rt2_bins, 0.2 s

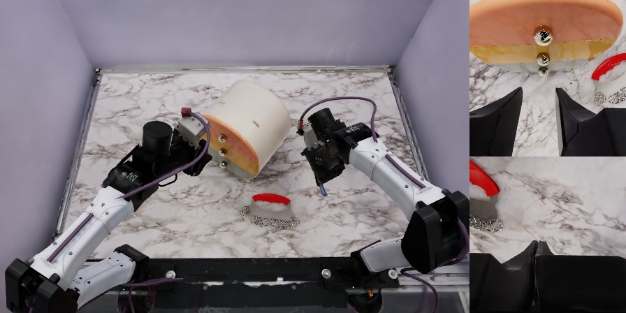R 238 -201 119, 22 11 -97, 44 -90 0, 3. L 273 115 220, 65 -62 -45, -68 -73 2, 38. Camera -164 38 965, 49 0 -87, -1 -100 0

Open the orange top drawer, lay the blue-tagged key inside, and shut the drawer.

0 129 128 128 128 127 129 255 136 121 127 128 126 129 147
